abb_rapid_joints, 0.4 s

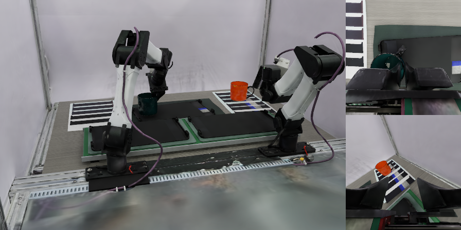R joints 2 60 8 52 41 16, 300 -394 152, 79 -61 0, -59 -76 -27, 88. L joints -31 116 88 -23 -24 -25, 461 92 89, 71 4 -71, 5 -100 -1, 7. Camera -914 343 565, 90 -22 -38, -24 -97 0
T_ROB_R: MoveAbsJ [2.3,59.6,7.9,51.7,40.6,16.0], vmax, fine, tool0;
T_ROB_R: g_MoveTo 88.2;
T_ROB_L: MoveAbsJ [-30.8,115.9,87.9,-22.7,-23.9,-24.8], vmax, fine, tool0;
T_ROB_L: g_MoveTo 7.3;

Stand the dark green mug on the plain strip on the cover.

T_ROB_L: MoveAbsJ [-31.1,115.1,87.8,-20.6,-27.0,-25.6], vmax, fine, tool0;
T_ROB_L: g_MoveTo 0.0;
